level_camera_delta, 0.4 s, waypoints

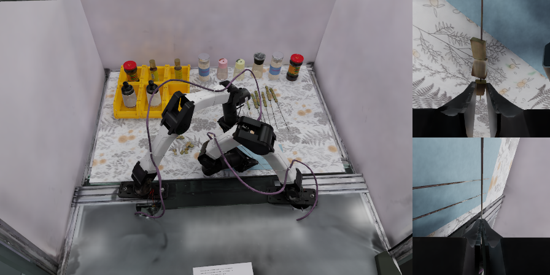R 205 1109 719, 74 43 51, 35 -90 25, 1. L 96 1097 869, 15 97 -19, -76 -1 -65, 13. Camera 1155, 0 79 61, 100 0 0

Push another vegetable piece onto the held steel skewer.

R500500500501500499499 L517499477499506499498
